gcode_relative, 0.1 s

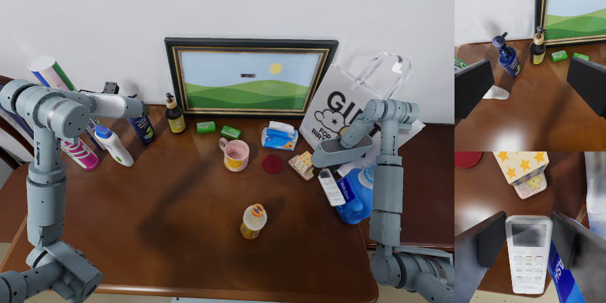R 619 -339 112, 0 0 -100, 21 -98 0, 50. L 695 275 336, 66 -5 -75, -8 -100 0, 88. Base. Head 0 57. Camera 262 0 785, 54 0 -84, 1 -100 1

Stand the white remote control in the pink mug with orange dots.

T1 G91 G1 X2.4 Y0.0 Z6.3 A0.0 B-0.3 C0.0 S44.1
